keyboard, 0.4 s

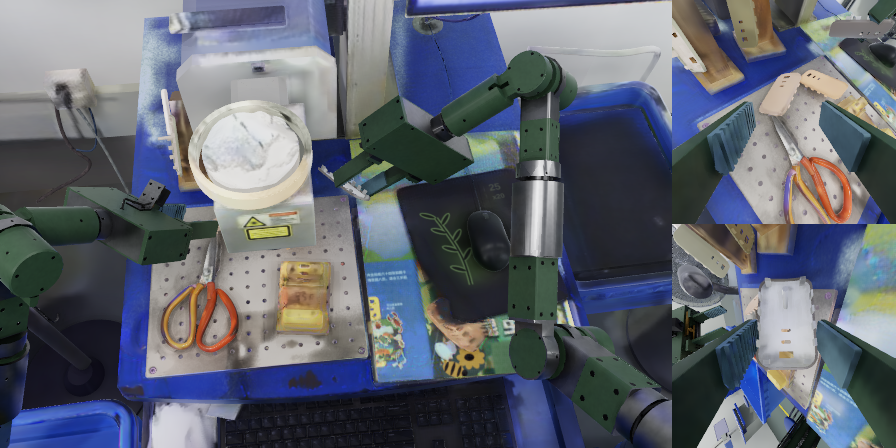R 28 746 494, -71 70 -8, 70 71 11, 51. L -200 748 432, 52 72 45, 81 -24 -54, 59. Camera 839, 0 87 49, 100 0 0

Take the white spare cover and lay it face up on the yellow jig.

R> d9 r33 s26 k39 e13 j14 x12 L> d57 r21 s4 i19 e11 l4 z6
